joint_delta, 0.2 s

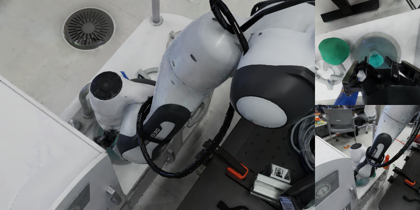R joints 12 84 5 -76 -16 159 36, 595 188 -8, 0 0 -100, 14 99 0, 70. Camera 277 413 1077, 25 -31 -92, -78 -62 0

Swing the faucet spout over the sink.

R498494500491500504499499
